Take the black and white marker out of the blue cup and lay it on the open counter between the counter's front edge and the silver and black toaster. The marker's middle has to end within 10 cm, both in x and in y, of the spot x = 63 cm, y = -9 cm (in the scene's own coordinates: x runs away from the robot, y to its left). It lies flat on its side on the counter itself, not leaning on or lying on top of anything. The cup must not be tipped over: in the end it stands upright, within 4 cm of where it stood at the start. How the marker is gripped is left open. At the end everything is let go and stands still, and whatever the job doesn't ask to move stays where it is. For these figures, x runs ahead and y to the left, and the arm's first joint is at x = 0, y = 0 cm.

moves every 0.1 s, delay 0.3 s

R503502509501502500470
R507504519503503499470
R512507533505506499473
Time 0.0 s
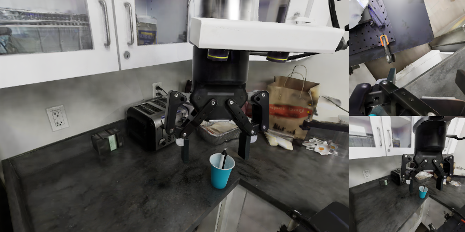C527 R513551303501596472401498487088e594451240

R517510543507507498482
R517510540506507498492
R517511542507507498500
R517512544507507498500
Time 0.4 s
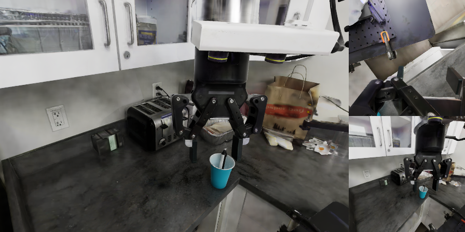C527 R514552307501597475401498490062e593451240

R519513547508508498500
R520514548508508498500
R521515549508508497500
R520516548508508497500
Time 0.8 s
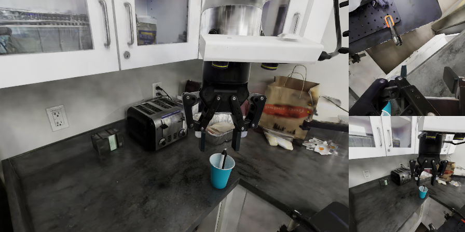C527 R519555321500598482400499498058e589450243

R520517548508509497500
R519518548508509497500
R520518548508509497500
R519519547507510497500
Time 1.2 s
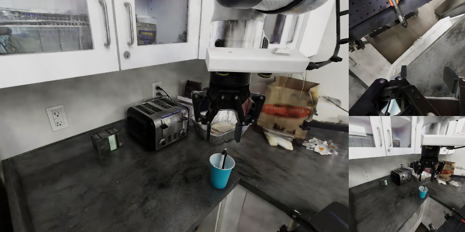C527 R525559334500599489400500505058e584448247

R519520547507510497500
R518520547507510497500
R517521548507509497500
R516522548507509497500
